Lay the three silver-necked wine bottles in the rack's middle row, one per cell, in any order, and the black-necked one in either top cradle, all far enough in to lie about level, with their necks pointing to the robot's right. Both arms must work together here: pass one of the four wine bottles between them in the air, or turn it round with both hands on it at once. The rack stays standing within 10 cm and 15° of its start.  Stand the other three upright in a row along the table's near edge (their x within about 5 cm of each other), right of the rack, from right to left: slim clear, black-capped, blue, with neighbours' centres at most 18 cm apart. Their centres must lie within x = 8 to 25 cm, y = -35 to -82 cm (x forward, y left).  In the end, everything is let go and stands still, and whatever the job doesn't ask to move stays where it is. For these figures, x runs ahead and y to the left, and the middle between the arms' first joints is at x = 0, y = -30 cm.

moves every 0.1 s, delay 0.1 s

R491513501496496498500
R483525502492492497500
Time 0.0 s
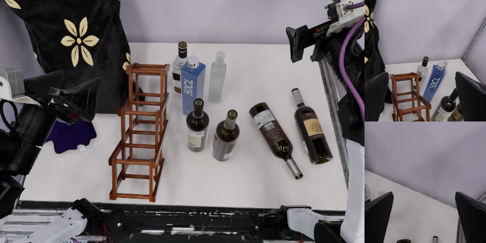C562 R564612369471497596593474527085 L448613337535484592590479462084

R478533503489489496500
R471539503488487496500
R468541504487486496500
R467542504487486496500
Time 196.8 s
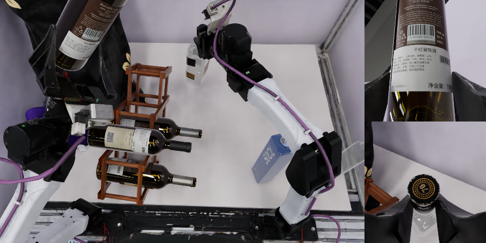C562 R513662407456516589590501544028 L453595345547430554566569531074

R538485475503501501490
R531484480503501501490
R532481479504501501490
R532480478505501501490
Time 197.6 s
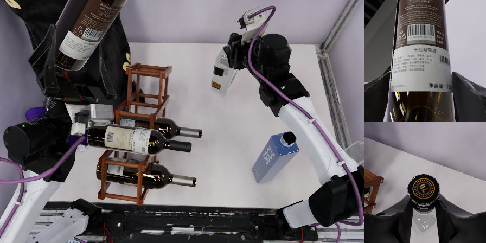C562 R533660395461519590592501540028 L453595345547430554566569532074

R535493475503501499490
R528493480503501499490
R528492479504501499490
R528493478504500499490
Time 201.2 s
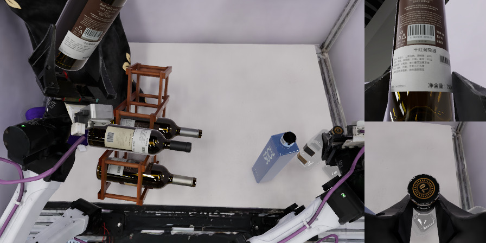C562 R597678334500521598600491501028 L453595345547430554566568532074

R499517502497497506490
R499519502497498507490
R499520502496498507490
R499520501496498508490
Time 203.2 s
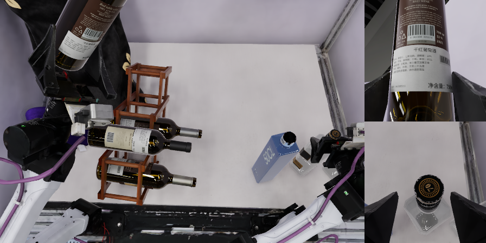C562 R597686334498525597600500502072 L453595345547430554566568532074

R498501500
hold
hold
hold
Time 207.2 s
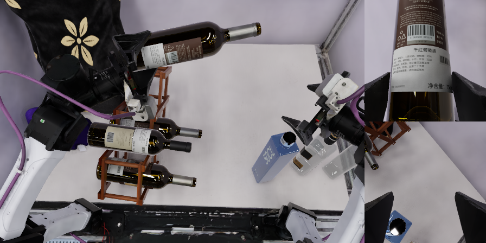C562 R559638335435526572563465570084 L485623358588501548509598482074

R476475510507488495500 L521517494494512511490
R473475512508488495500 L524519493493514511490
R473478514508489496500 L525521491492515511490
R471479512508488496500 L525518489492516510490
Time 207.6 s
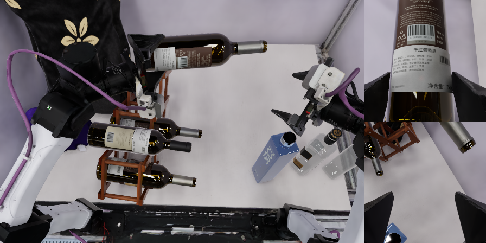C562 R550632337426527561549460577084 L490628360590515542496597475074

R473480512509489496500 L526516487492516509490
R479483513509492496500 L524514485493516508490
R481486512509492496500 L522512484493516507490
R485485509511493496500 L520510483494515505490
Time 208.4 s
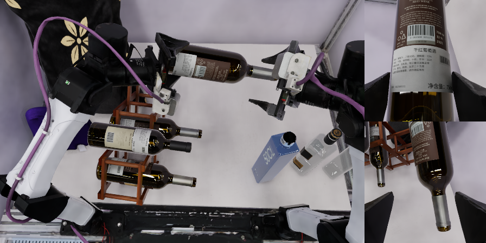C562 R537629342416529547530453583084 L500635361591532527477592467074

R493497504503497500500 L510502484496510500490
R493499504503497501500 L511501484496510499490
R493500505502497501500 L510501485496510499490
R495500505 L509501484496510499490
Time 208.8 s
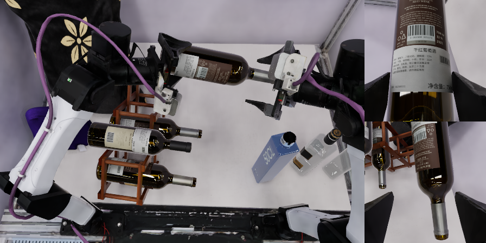C562 R535630343415529544527453584084 L502635360591535525474591466074

R497497503 L507500484497509498490
R498496503 L507499484497509498490
R498497503 L506499484497509498490
R498497502 L506499484497509498490
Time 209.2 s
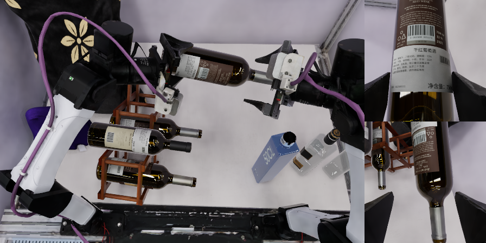C562 R534630343415528544527452583084 L502636360591535524474590466074

R498499501 L505499485498508498490
L505498488498507498490
L503498491499505498490
L502498494499503499490
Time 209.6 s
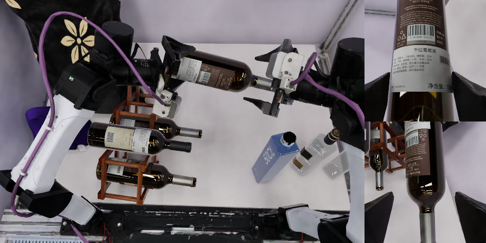C562 R534629344415527544527451583084 L503636357592535517473590466074

L500499497
hold
hold
L498499501
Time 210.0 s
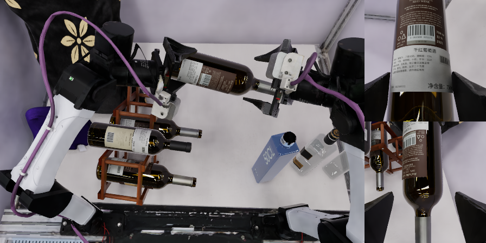C562 R534629343414527544527451583084 L504636356593534515472590466074

L499499501
hold
hold
L499499501
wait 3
R496506511503502499500
R492512521506503498500
R490516524505503498500
R493512522505504499500
R496505519506504500500
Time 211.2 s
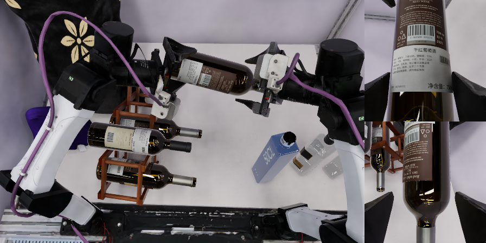C562 R530636347414529541524452584084 L504635356593534515472590466074

R496505517506504500500
R496505515506504500500
R497503513506504500500
R499499510506504500500
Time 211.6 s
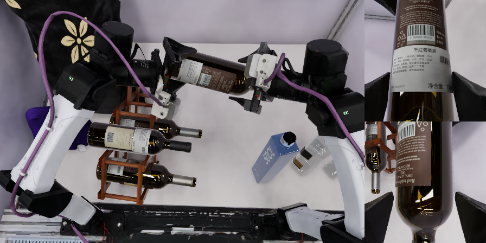C562 R527641352414530542524452584084 L504635356593534515472590466074

R501496508505503500500
R501496506505503500500
R501499505503502500500
R500503505502502500500
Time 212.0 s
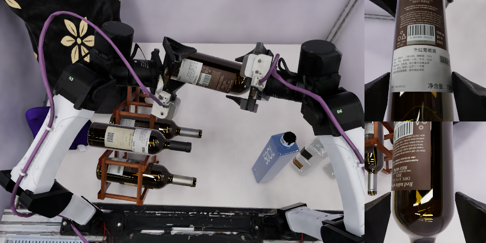C562 R526642353414529542524451584084 L504636356593534516472590466074

R501501504502502500500
R501500503503502500500
R502497501503502500500
R502496501503502500500
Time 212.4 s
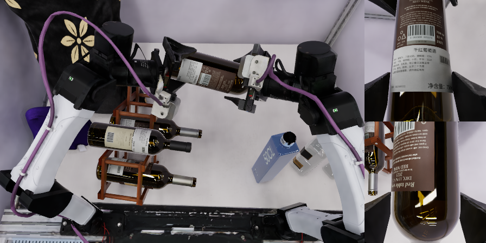C562 R526645354414530541524452584084 L504636356593534516472590466074

R503494500503502500500
R503494500503502500500
R503494500503502500500
R503494500503502500500
R503494500503502500500
R503494500503502500500
R502496500
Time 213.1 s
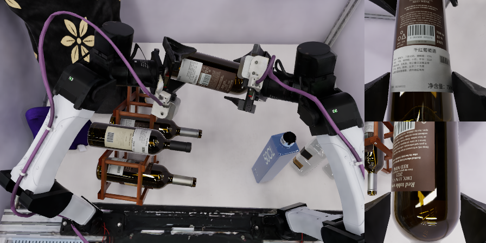C562 R526644354414529542525451584084 L504636356593534516472590466074

R501498501501501500460
R500500502501500500460
R500501502500500500460
R500501501500500500460
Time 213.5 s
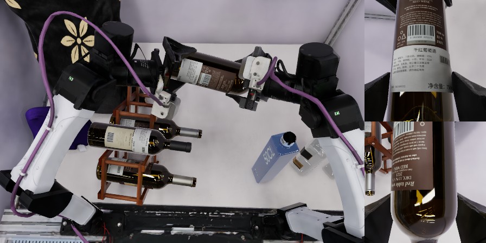C562 R526643354415529544525450583074 L504636356593534516472590466074

R500501501500500500460
hold
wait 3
R499495501502499500490 L499507500498500501490
R499489500505499501490 L499514501495499503490
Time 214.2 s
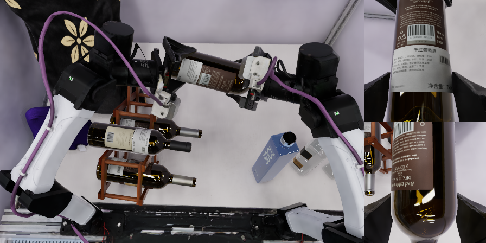C562 R526643354415528544525450582074 L503636356593534516472590466074

R498483500507498502490 L498521501493499505490
R498477499509498503490 L498528500490498507490
R497475499511498504490 L498531500489498508514
R497472499512497504490 L497534500488498508511
R497470499512497504490 L496537501487498509511
R497467498514497505490 L496540501487497510500
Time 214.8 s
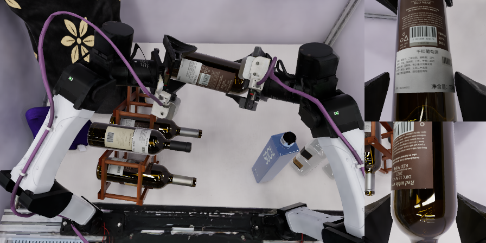C562 R526644354415529544525450583074 L503635356593534516472590466083

R497467498514497505490 L486537489485500510500
R497467498513497505490 L476535478483502511500
R497468498513497504490 L475535477482503511500
R497468498513497504490 L468527475482503509500
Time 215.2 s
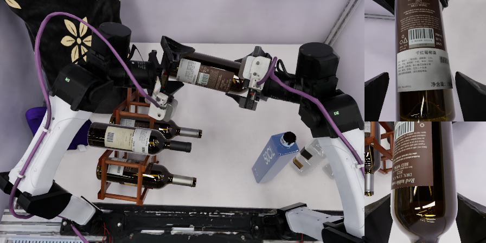C562 R526643354415528544526449582074 L501635355592536515471589465084

R497468498513497504490 L466521475483502507500
R497468498513497504490 L469524478482501507500
R498479503511497503490 L466521478479498504500
R500491508509497502490 L465519478476496501500
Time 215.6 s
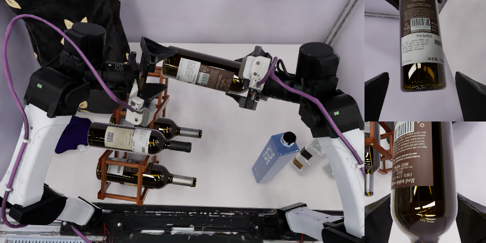C562 R526642354415527544526448582074 L491630350593535515472590465084

R500497507506497501490 L472523484476496501500
R501514512502498499490 L478526488475495500500
R503530517498498498490 L485528492474494498500
R505543523495499497490 L484530498472492497500
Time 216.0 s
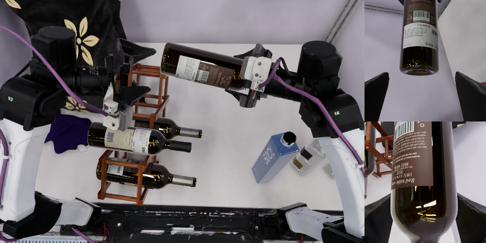C562 R526641356413524543524444579074 L482625345594530519479590462084

R506549525494499496490 L485534503470491497500
R506548525494499496490 L486534507469492497500
R505545522495498496490 L488537510468493497500
R505543520496497497490 L489539513466493497500
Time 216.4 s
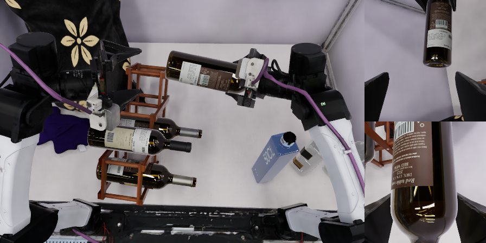C562 R528656362415532543523449583074 L476623344594525524489588453084

R504543519496497497490 L489539513466493497500
R504544518496496498490 L489538512466493496500
R504545517495496498490 L489537513466492496500
R505546517495496498490 L489536514465492495500
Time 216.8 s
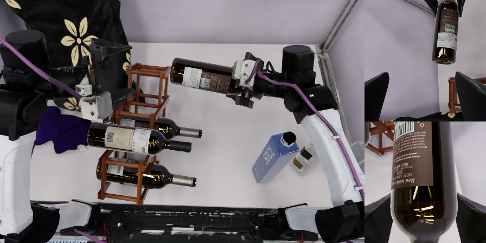C562 R530669369417538541521453586074 L472623346594522527497582442084

R505545515495497498490 L489535514465493495500
R505546514495496499490 L488535514465493494500
R505546513494496499490 L488534515465493494500
R505546513494496499490 L488533515465493493500
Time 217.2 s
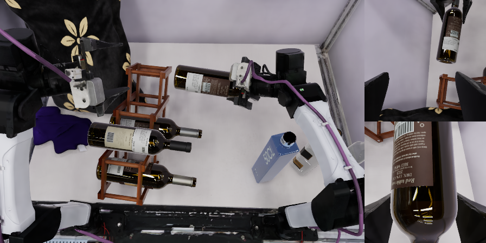C562 R532682374419544539519457588074 L468623348593521531507573432084

R505547512494496500490 L488532515464492493500
R504548510494496500490 L488533516463492492500
R504546508494497500490 L488533515463492492500
R502533504495497501490 L492535513466495494500
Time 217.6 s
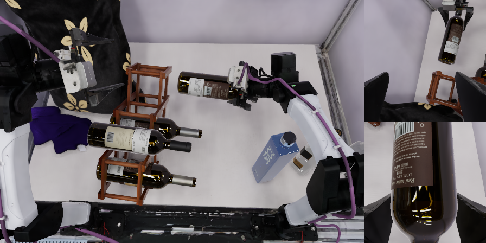C562 R534696380421549536517461591074 L464622351592519536516563424084

R502528502495497501490 L493533514468495494500
R503524500496497501490 L494533515469496494500
R503524500496497501490 L492533516468495495500
R503525499495498501490 L493533516470496495500
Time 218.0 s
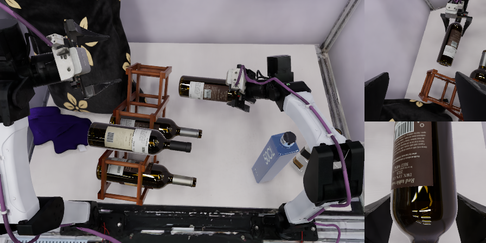C562 R535704383421552534516463592074 L462622354591518538523554419084

R503523497495498502490 L494534515470496495500
R502519494495498502490 L495536511471497496500
R501516494495498502490 L495534511474497497500
R498513493495498502490 L495533513477498498500
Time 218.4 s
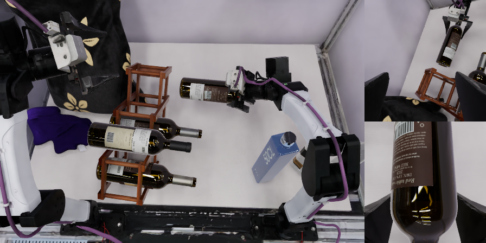C562 R536708384422552534515464592074 L461621356590518539526549417084

R497513493495498502490 L495534514478497498500
R495513493495498502490 L494534516478497498500
R496513493495499502490 L494534516479497499500
R498512492494499502490 L495533516479497499500
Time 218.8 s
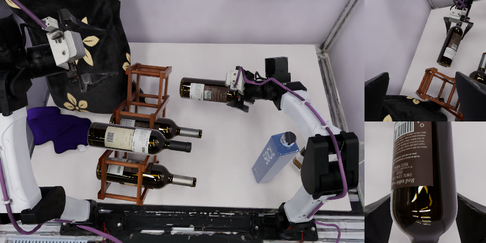C562 R535709385422552534515463592074 L460620357590518540527549417084

R498511491494499502490 L496534514479498499500
R498511490493499502490 L496536511478498499500
R498511490493499502490 L496536510478498499500
R498511489494499502490 L496537510478498499500
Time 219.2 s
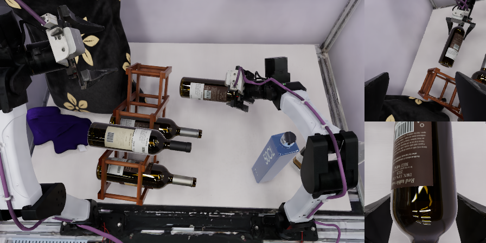C562 R535710386422552534515463592074 L460620358590518540527549417084

R498510490494499502490 L496537510478498499500
R498507491495499502490 L497535509479498499500
R497502494497499502490 L498529504483498499500
R497499495 L499520498487499499500
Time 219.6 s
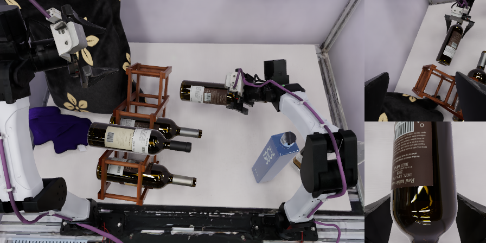C562 R536712384422553533516466593074 L459625362589522539528541413084

R497499495 L499512495492499499500
R498498496 L499504494496499500500
R498498497 L500501496
R499498498 L500498496
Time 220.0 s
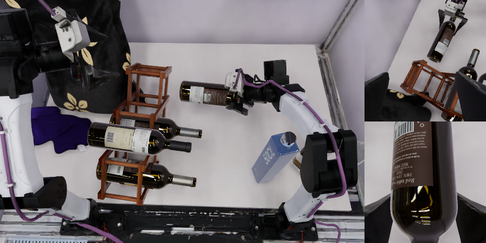C562 R535713384421553532516468593074 L459630361589525538529532410084

R499498498 L500497497
L500496498
L500496498
L501496498
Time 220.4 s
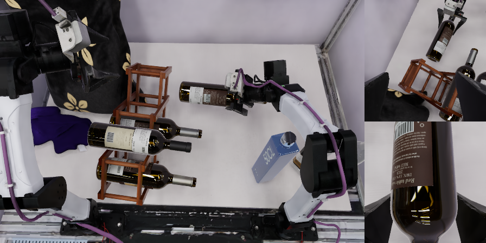C562 R535713383421552531516469594074 L459630361589526538529531410084

L500497499
L500497500
R500498501
hold
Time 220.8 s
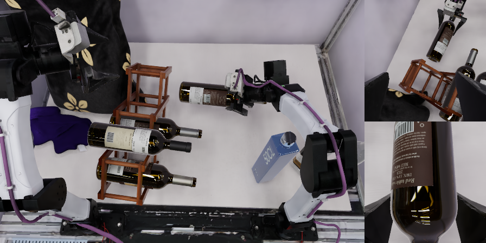C562 R535713383421552531516469594074 L459629360589525538530532410084

hold
hold
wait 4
L500501502
L500502502
